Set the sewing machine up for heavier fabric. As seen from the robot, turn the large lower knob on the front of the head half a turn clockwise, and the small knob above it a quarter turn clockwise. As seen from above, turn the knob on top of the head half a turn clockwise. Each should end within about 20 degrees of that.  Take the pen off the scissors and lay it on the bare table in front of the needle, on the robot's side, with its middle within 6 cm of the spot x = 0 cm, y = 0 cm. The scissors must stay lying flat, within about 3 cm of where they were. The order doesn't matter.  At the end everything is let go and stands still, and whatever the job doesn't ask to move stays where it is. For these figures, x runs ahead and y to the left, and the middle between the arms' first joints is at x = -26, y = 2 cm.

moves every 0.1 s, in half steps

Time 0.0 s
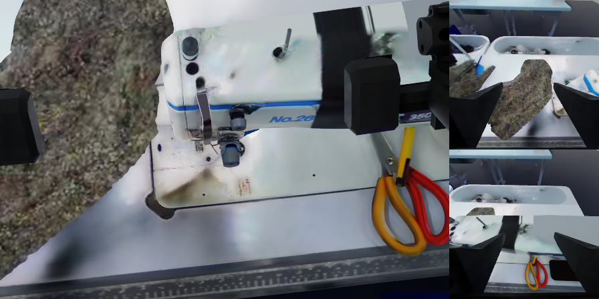C571 R544643321487565575599503515086 L432643313495565576600497509087

R486508492512490476494 L524500502498508499493
R472514482523478452494 L548498506498514501493
R457524474537466423491 L578496510496522501490
R448526468545458408494 L593498510493526502493
R443530464551450402487 L599498509493528502485
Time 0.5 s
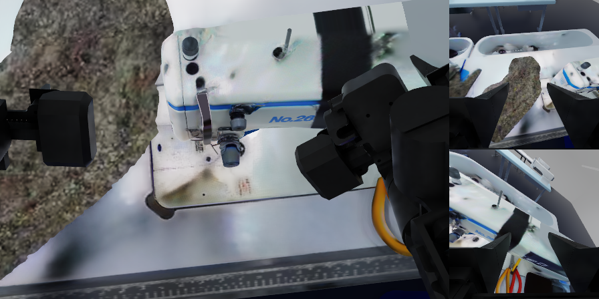C571 R536649316494547588577446534068 L449643315508568572600498492066

R443530464551444402500 L601498510493528502500
R439530463552444404486 L600496512494528500484
R439528463554448405500 L598496511493528502500
R439530463554454405486 L600498512493530502484
R439530463554460405500 L598498511493530502500
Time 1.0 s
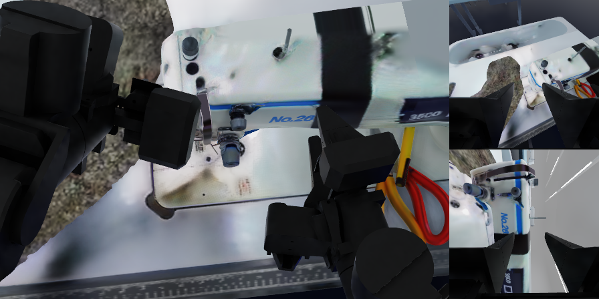C571 R522656308474516595494401514047 L474643318523573564595498468041

R440532461553466402485 L578498508496524501488
R440530461552468404500 L560498507496516501500
R450526468541472422490 L528498505498508499495
R463520476530476440500 L510498501500502500505
R480510489514486471500
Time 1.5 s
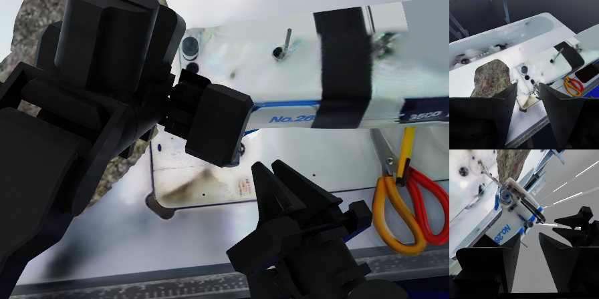C571 R510660301455505589438426473032 L484643319530575559591497458036

R493504496504496491500
hold
hold
hold
hold
R491498520500506500500 L504514518484500506500
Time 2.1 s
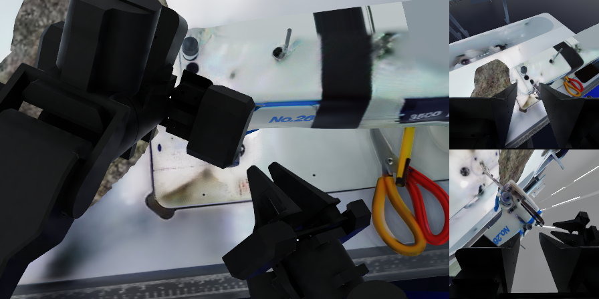C571 R509661301453505588436429471033 L485643319530575560591497458036

R480494538500510500500 L507530537470498513500
R478490546502512501500 L509536546462498517500
R479492542500512500500 L511536544462498517500
R485496533500508500500 L511532538474498512500
R489498528500506500500 L511528530484500506500
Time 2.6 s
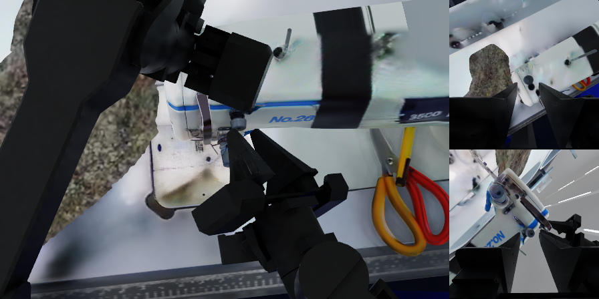C571 R505660311462506592433429477033 L487652329518591536592497461036

R493498519500502500495 L506518518493500502495
R495498511500500500495 L504512507498500501495
R497496503502500501490 L501504504500500500490
R498498501502500501490 L502504501500500500490
R498500499491500527490 L500500500506526510495
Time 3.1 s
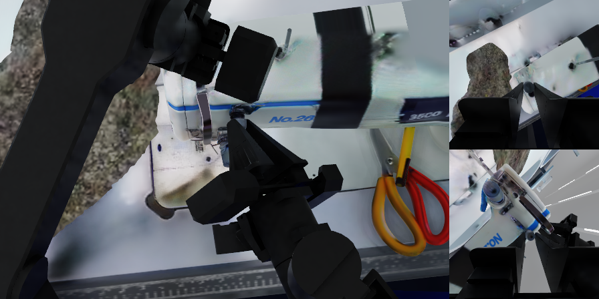C571 R503660312462505592434428477016 L488654331518592534591498459018

R500500500479500550492 L500502500509552521492
R500500500467500578495 L498500499514584535490
R500498500463500596495 L498500501518600542492
R500500500459500603493 L500498500519610544493
R498500499458500605505 L502498499519610546495
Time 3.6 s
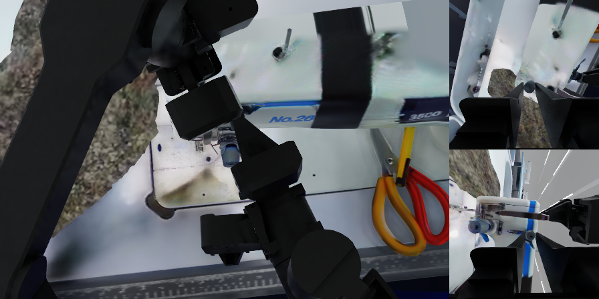C571 R503662312461506592500400506015 L489654333516593534533528410015

R500498500459500603500 L502498499519610544495
R500498500459500603500 L502498499519610544505
R500498500468500583500 L501498496517610544500
R500500500476500562500 L503498497519610544500
R500500500488500530516 L501498498519610544500
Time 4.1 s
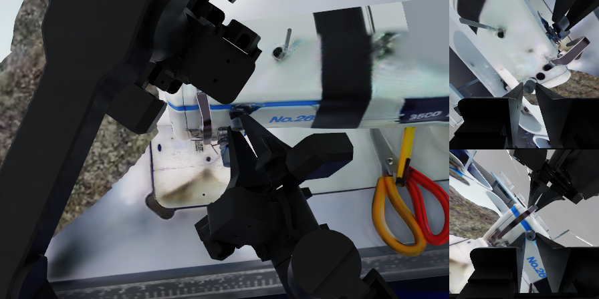C571 R503663312460505591563429532017 L491654333514592537436537432017

R502498501497502510516 L499498496517610546500
R501498498500502500511 L499498496517610546500
L499500496517610546500
L499500496513588537500
L497502495509564527500
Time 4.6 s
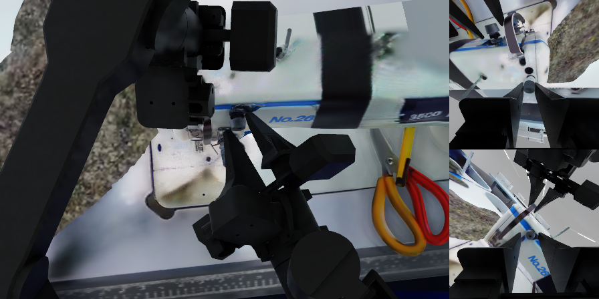C571 R503663312460505592564430532030 L492654331515591538401511513015

L495498495505530514517
L495498495501510504517
L497498495500500500511
hold
hold
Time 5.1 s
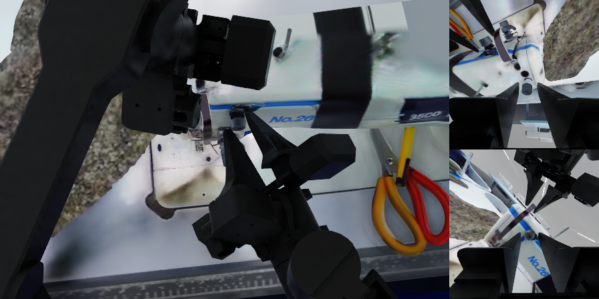C571 R503662312460505592564430532030 L491654329515592538403507521031

hold
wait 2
R508502484500496500500 L499500502493468488500
R517500467500492500500 L500500500488438474500
R523514450503488490500 L502498501493452480495
R524524440507484481500 L500504500498484493495
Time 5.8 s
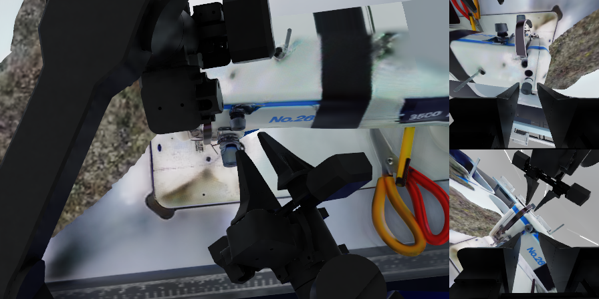C571 R506663305455505589561428534030 L491654330514592537402518493026

R515546458516488461500 L500500500499502502490
R503564482522492446500 L500500500500500500490
R496568493526492439507 L502500501500500500495
R493570496527494437507 L498502501500500500491
R494558498524496448506 L498500501502516507495
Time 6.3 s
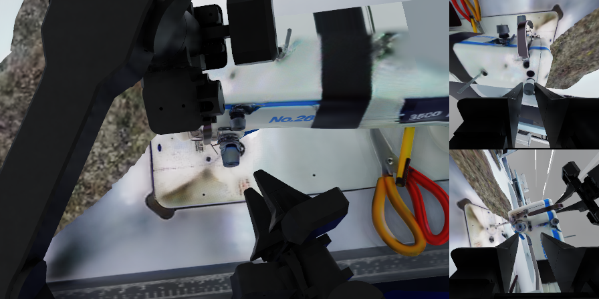C571 R507678300450510586518404521038 L492654330515592537402518496017

R494544498518496461500 L498502499507532514495
R498524499507498481500 L498500501508540517492
R500508500502498492500 L498502501506538516495
L498500501503522511495
L498500501501506504495
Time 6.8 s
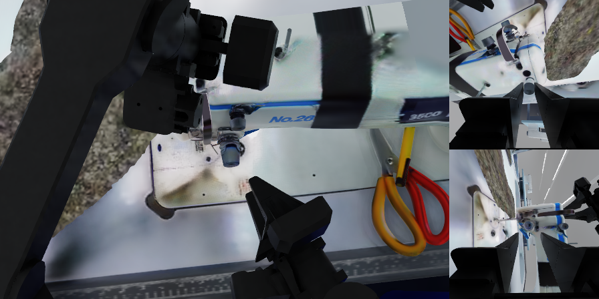C571 R507681301450511586506401516038 L492654329516591537403507523015

L500500500500498500517
L498498501500498500517
L498500499500500500511
hold
hold
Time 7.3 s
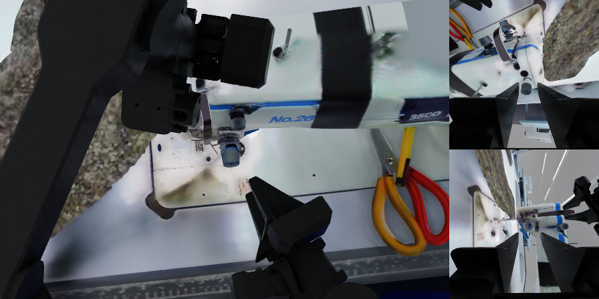C571 R507682301450511586506401516038 L491654330514592537402507521031

hold
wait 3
R483504525500508500500 L496482493505494495500
R469506548500516500500 L494466484511488488500
R470502550501516502500 L471454468517466474500
R481504541500512500500 L449450458520446462500
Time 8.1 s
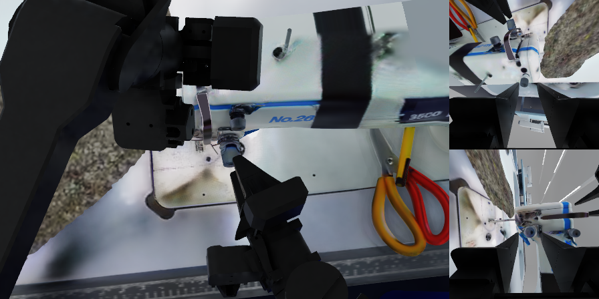C571 R502683308457511590506401515038 L487647325518586548402517507031

R490502524500506500495 L432458453519430451500
R495500513500502500495 L420464450517422444500
R497502505500500500490 L432476459512436454500
R499500504500500500490 L450482468509454467500
R501500502500500500490 L477492484504478485500
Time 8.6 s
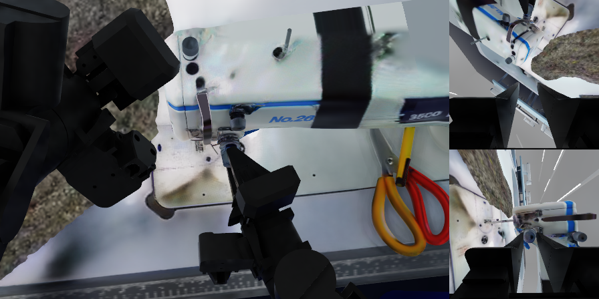C571 R501682311459510591507401514021 L472638317517573567423552463031

R500502500498500499490 L493498496502492494500
R500502500487502526495
R498502499478502552495
R500500500464504582490
R500500500458506598490
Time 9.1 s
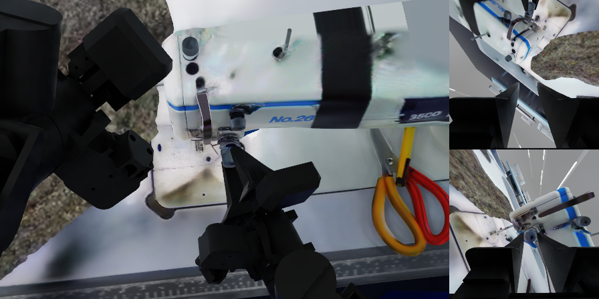C571 R501683310458510590536411527021 L471638317517572567424553462031

R499500502453506608495
R501498504453506608495
R501498502453506608490
R501498504453508608490
R501498504453508608495
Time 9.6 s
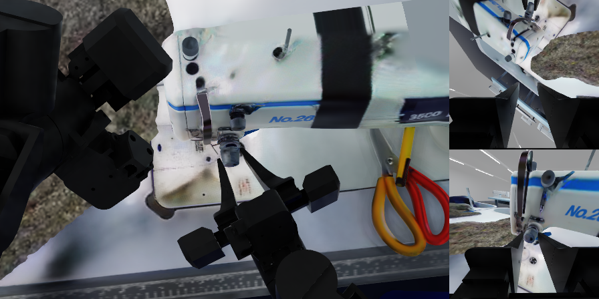C571 R499684309457509590589491544021 L471638317517572567424553462031

R499500504453506608495
R501500502453508608495
R501500502453508608505
R501502502453506608500
R501500502453506608500
